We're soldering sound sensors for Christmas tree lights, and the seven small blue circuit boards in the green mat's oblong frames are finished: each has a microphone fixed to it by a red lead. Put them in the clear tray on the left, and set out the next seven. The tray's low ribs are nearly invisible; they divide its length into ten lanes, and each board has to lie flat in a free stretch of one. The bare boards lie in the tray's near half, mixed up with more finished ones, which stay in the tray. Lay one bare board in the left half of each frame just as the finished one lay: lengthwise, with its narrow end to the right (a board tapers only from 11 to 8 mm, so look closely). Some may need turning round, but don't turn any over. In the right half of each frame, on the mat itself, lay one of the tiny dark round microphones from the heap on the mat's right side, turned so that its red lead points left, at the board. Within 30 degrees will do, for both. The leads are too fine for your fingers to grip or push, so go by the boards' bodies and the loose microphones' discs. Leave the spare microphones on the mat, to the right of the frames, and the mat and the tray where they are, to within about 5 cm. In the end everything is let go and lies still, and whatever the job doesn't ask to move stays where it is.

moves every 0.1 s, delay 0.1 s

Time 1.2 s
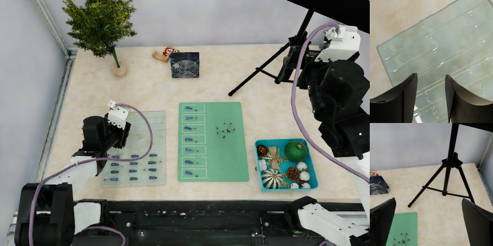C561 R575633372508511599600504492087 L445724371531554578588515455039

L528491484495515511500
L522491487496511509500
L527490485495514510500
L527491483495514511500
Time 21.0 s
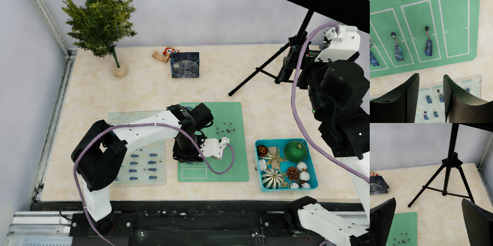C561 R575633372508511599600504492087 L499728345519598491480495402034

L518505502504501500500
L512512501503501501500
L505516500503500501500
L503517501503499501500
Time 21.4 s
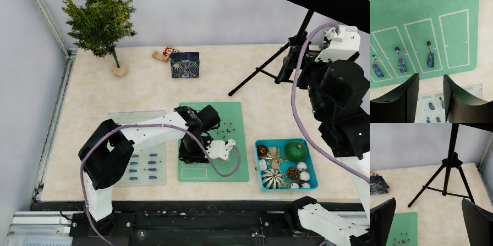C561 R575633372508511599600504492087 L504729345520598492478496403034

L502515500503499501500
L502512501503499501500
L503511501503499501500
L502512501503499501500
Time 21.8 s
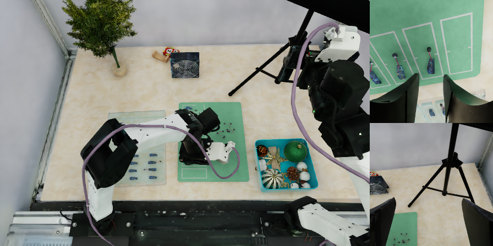C561 R575633372508511599600504492087 L504732345520598492478496403034

L502513500503499501500
L501512500503499501500
L502509500503499501500
L502507501503499501500
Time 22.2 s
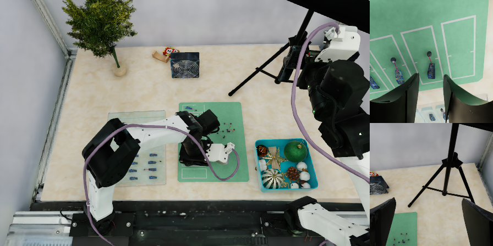C561 R575633372508511599600504492087 L504735345520598492478496403034

L502507501503499501500
L501506500502499502500
L500506499502499502500
L500505499502499502500
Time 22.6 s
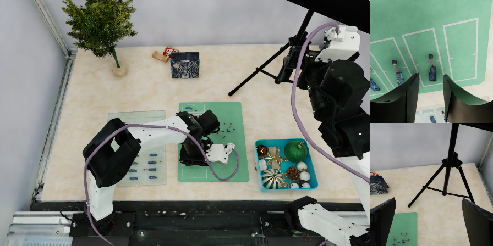C561 R575633372508511599600504492087 L504736345520598492478497402034

L501503500502499501500
L501503500503499501500
L501503499
L500503499
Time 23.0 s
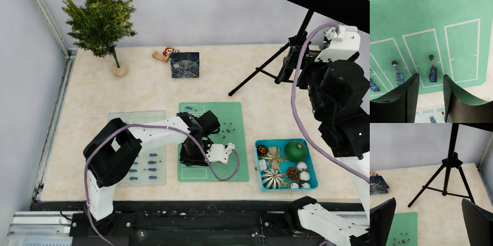C561 R575633372508511599600504492087 L504736345520598493479498402034

hold
hold
hold
hold
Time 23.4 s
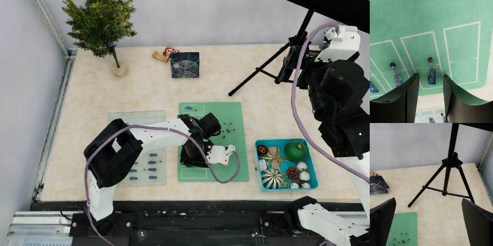C561 R575633372508511599600504492087 L504737345519598495479499402034

hold
hold
L500499500499500500473
L500499500499500500473
L500499500499500500481
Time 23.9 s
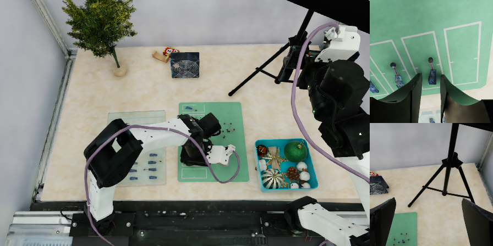C561 R575633372508511599600504492087 L504737345519598495479499402018

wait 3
L501493500
L502487500
L503480501
L503475501
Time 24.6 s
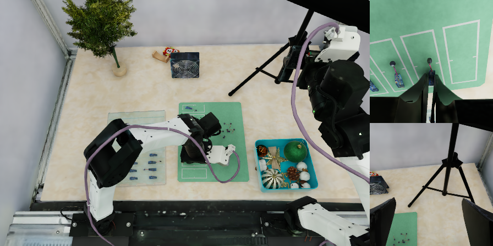C561 R575633372508511599600504492087 L504736345518598495479498402009

L495472503500498499500
L486469504500495499500
L473472509501493499500
L464472515501492497500
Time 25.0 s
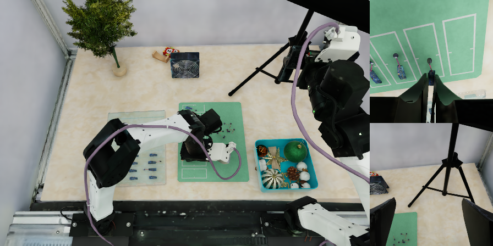C561 R575633372508511599600504492087 L503732346517598493480497402009

L459477518502492497500
L453486515500494499500
L454492512500496499500
L456494511500497499500
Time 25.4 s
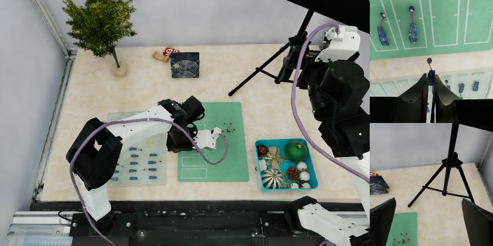C561 R575633372508511599600504492087 L491727352518598497491499400009

L457494512500497498500
L461494512501498498500
L466495510501499498500
L472496506500500498500
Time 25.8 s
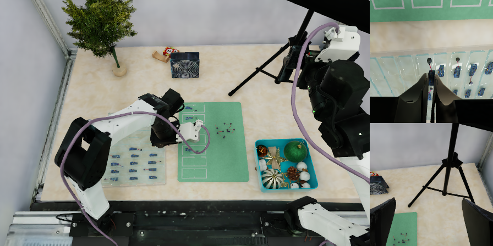C561 R575633372508511599600504492087 L477728357518598498498498400009

L483495502
L486495501501500497500
L488496500501499498500
L487497501501497498500
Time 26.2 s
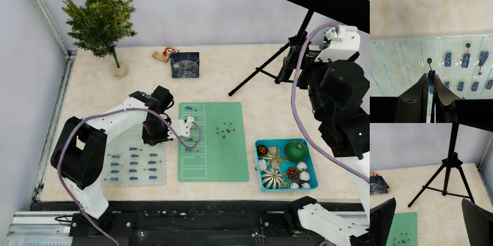C561 R575633372508511599600504492087 L471728359518598497500497400009

L491496502501498497500
L495499501502499497500
L498501500502500497500
L501503500502501497500
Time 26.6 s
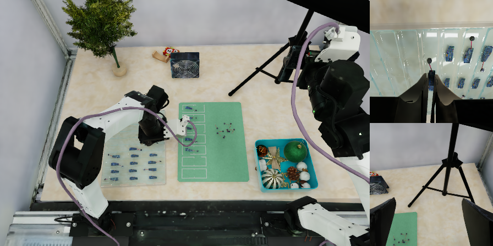C561 R575633372508511599600504492087 L468729359517598497503496400009

L502503501503501497500
L502503502503501497500
L502502502502501497500
L502500502502501497500
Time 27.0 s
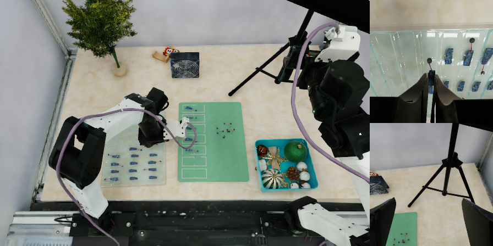C561 R575633372508511599600504492087 L468731359517598497503496400009

L502499502502501497500
L502498502502501497500
L502499501502501497500
L501499501501501498500
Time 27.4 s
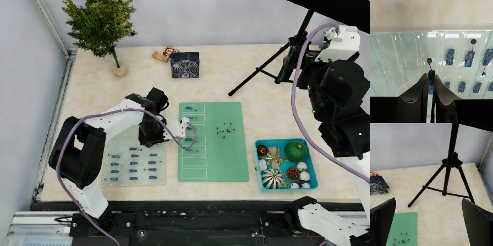C561 R575633372508511599600504492087 L468731359518598498503497400009

L501498501
L501496502
L501496502
L501497501
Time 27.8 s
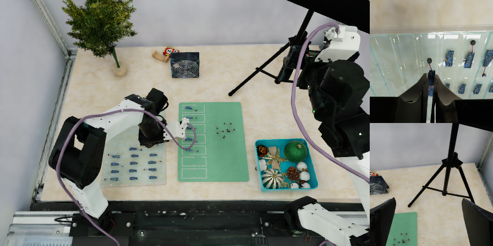C561 R575633372508511599600504492087 L468732359519598497503497400009

L500497501
L500497501
hold
hold
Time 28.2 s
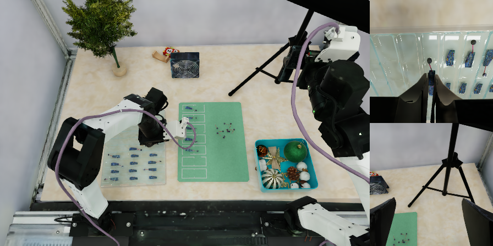C561 R575633372508511599600504492087 L468731359520598498502498400009

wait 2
L500503500
L500506501
L500509501
L500511501
L499512500
L499513499
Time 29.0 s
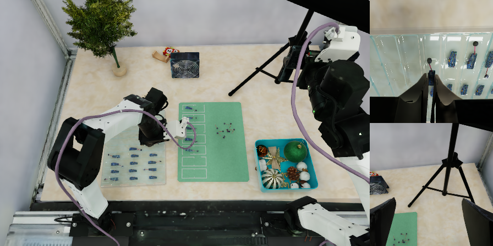C561 R575633372508511599600504492087 L469732360520598500502499400009

L499512499
L499511498
L499510498
L498509498
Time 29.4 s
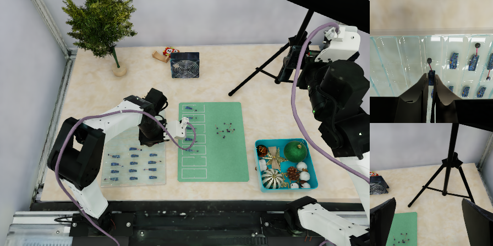C561 R575633372508511599600504492087 L469732360521598500503500400009

L498509497
L498509497
L498509497
L499508498
L499505499
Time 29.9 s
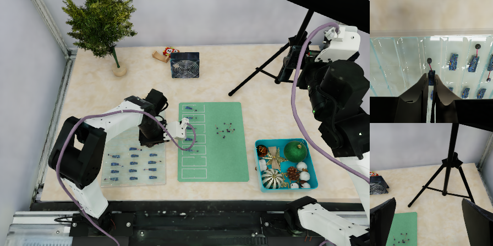C561 R575633372508511599600504492087 L468734360520598499503499400009

hold
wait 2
L500502500
L500504499501499500500
L500506499
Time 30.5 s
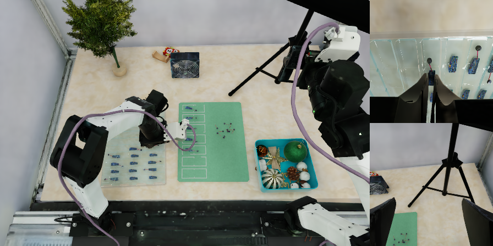C561 R575633372508511599600504492087 L468735360520598498502498400009

L500506500
L501504501
L501504502
L500504501
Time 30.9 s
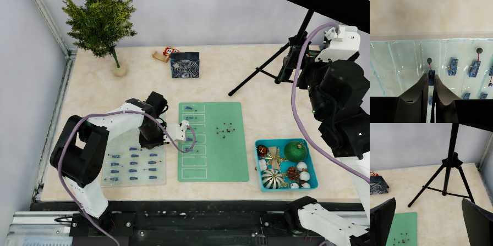C561 R575633372508511599600504492087 L468736360520598499502498400009

L500504500
L500502500
hold
hold
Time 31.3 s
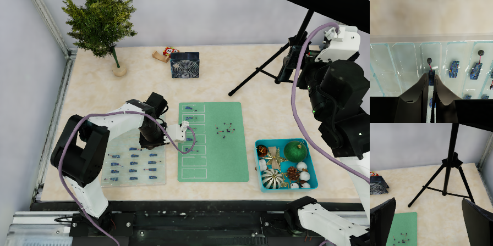C561 R575633372508511599600504492087 L468737360520598499502499400009

hold
L500501500500499500504
hold
hold
hold
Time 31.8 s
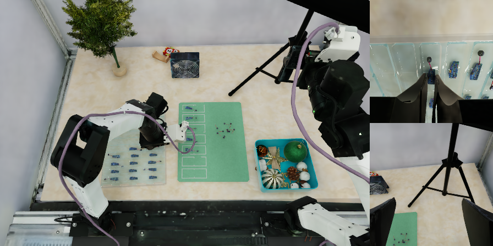C561 R575633372508511599600504492087 L468737360520598499503499400012

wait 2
L501493501
L501487502
L501480502
L501473502
L515466501501503500500
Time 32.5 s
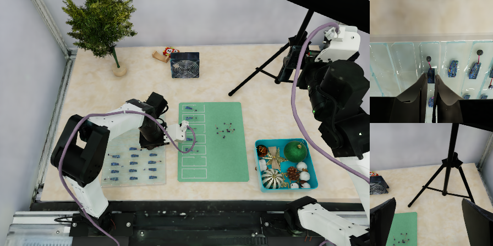C561 R575633372508511599600504492087 L468737360520598499503498400012

L529461498501506500500
L540466496501508500500
L547475492500508500500
L545487489499507501500
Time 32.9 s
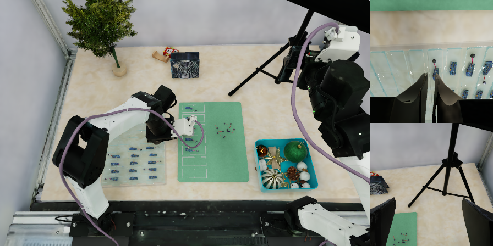C561 R575633372508511599600504492087 L477728361522598500498501400012

L542496489497505503500
L543497491498505503500
L545495493499505502500
L530494496500503502500
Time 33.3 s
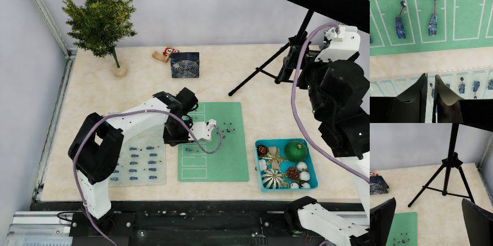C561 R575633372508511599600504492087 L492728359521598496490498400012

L528494495500504502522
L525495495500505502522
L524495497501505502516
L517503496501504501500
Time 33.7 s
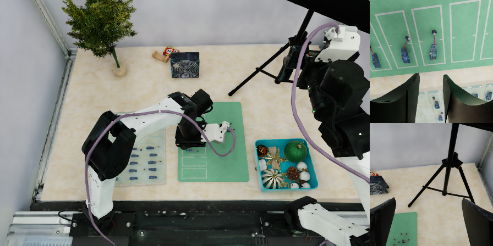C561 R575633372508511599600504492087 L500728358520598495487498401033

L507508497
L501511499
L501513500
L500511500
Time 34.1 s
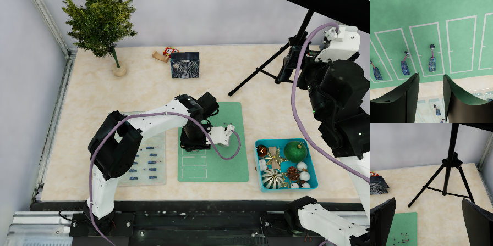C561 R575633372508511599600504492087 L504731357520598494484498401034

L502509501
L502507501
L502508501
L501508501
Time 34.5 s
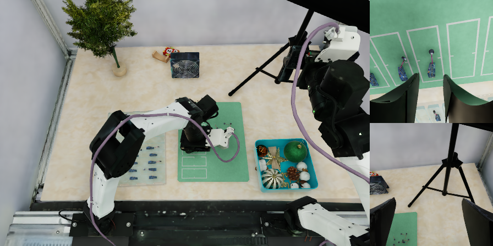C561 R575633372508511599600504492087 L504734357520598494484498401034

L501507501
L501506501
L501504501
L501503500
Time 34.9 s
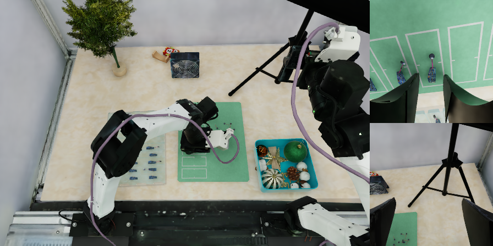C561 R575633372508511599600504492087 L504736357520598494484498401034

hold
hold
hold
hold
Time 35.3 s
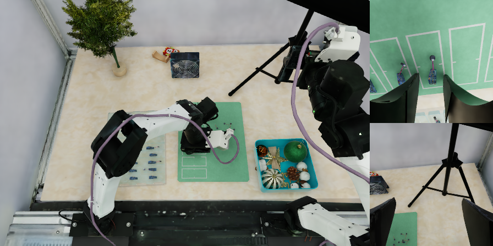C561 R575633372508511599600504492087 L504737357520598495484498401034

hold
hold
hold
hold
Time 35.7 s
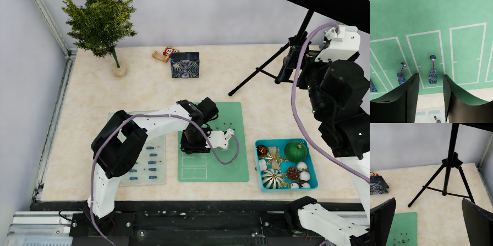C561 R575633372508511599600504492087 L504737357519598495484499401034

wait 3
L500502500
L500503500
L500503500
hold
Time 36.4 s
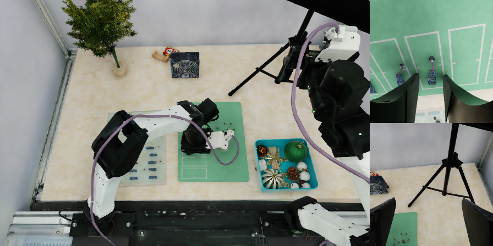C561 R575633372508511599600504492087 L504737357519598495483499401034

L500501501500500500473
L500501501500500500473
L500501500500500500481
hold
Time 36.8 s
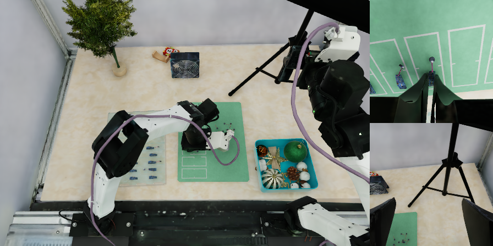C561 R575633372508511599600504492087 L504738357519598495484498401009

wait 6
L501492502
L501484502
L501478502
L501471502
L487463506500497499500
L472459509500495499500
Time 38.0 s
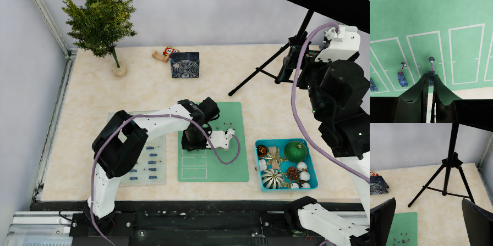C561 R575633372508511599600504492087 L505736357519598495484498401009

L458462510500493499500
L450464513501493499500
L448471510501494499500
L462478504500497499500
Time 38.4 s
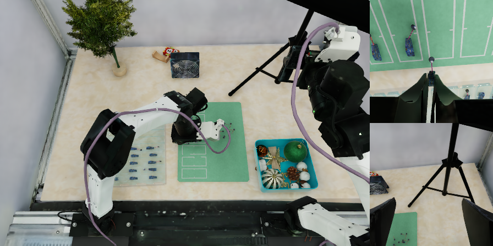C561 R575633372508511599600504492087 L494730361519598497492499400009

L463483503499498499500
L462485505500498499500
L458485506500497498500
L464483505501497497500
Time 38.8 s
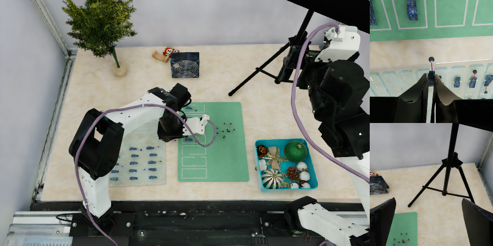C561 R575633372508511599600504492087 L482730364517598497496498400009

L472484505501497497500
L479486503501498497500
L482488503501498497500
L483489502501498496500
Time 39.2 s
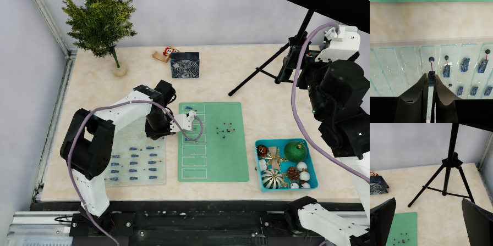C561 R575633372508511599600504492087 L472731366516599497501497400009

L487487503502498496500
L493485503503499495500
L499486502503500495500
L502489501503500495500
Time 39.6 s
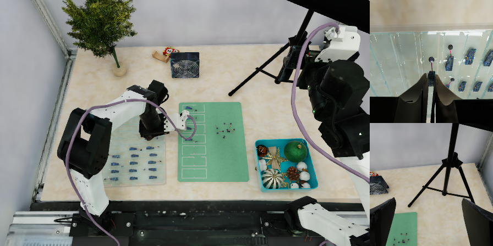C561 R575633372508511599600504492087 L467732366516599497504496400009

L503492501502500495500
L503493501502500495500
L503493502502500495500
L503492501502500496500
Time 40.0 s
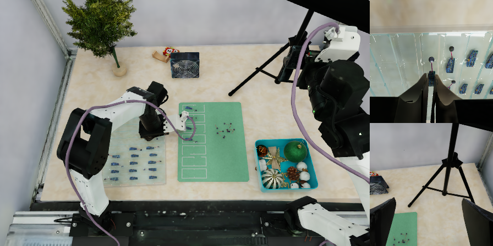C561 R575633372508511599600504492087 L467733366516599498504497400009

L503490501501500496500
L503489501501500496500
L502489500501500496500
L502489500501500496500
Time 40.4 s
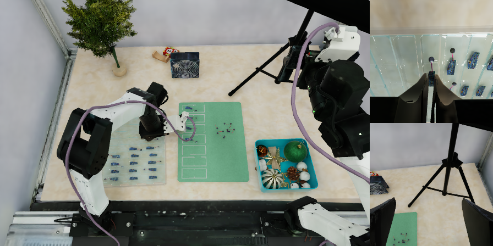C561 R575633372508511599600504492087 L467734367517599498504498400009

L502489500501500496500
L502489500501500497500
L501489500
L501491499
L500495499
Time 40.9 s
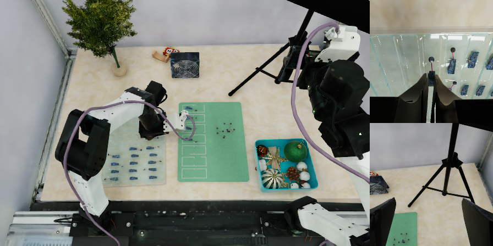C561 R575633372508511599600504492087 L468732367519598500503499400009

L499498499
hold
hold
hold
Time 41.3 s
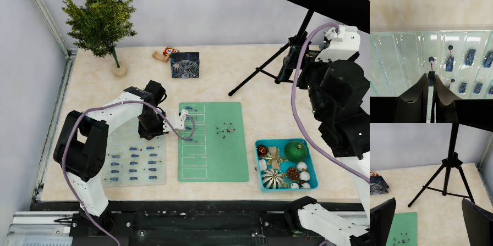C561 R575633372508511599600504492087 L468731366520598499503498400009

hold
L501500502
L501500502
hold
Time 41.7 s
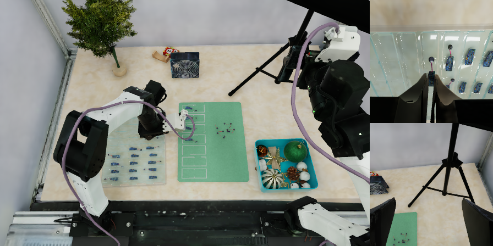C561 R575633372508511599600504492087 L468731366520598499503498400009

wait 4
L500505500
L500507500
L500510500
L500512500
L500513499
L499515498
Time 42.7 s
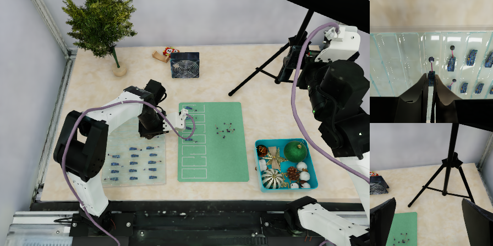C561 R575633372508511599600504492087 L468731367520598500503499400009

L498515496
L498514496
L498514496
L498513496
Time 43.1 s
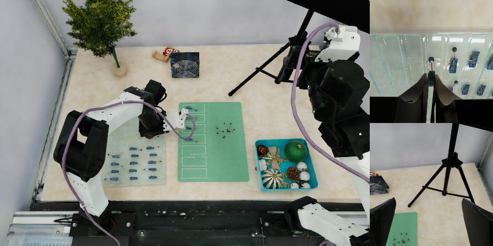C561 R575633372508511599600504492087 L468731368521598501503500400009

L498513496
L498512495
L498511495
L499507497
L500502500
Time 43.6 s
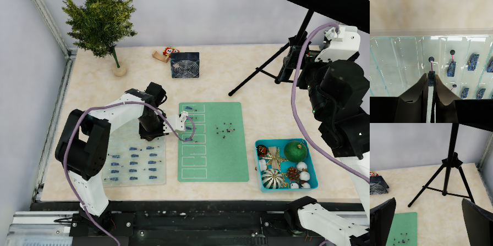C561 R575633372508511599600504492087 L468734367520598499503498400009

hold
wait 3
L500502500
L499504500
L499506500
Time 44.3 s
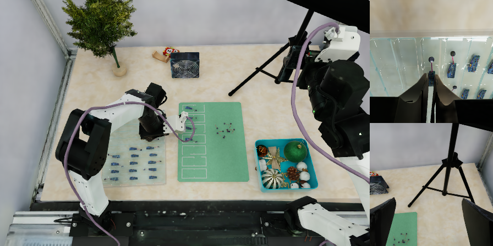C561 R575633372508511599600504492087 L468735367520598499503499400009

L499507500
L499507500
L500506500
L500505500
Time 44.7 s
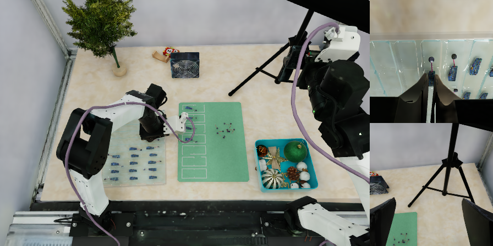C561 R575633372508511599600504492087 L468736367520598499503499400009

L499504499
L499503499
L499502499
hold
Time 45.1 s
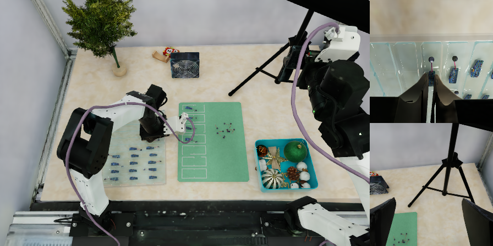C561 R575633372508511599600504492087 L468737367520598499503499400009

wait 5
L499500500500500500504
hold
hold
hold
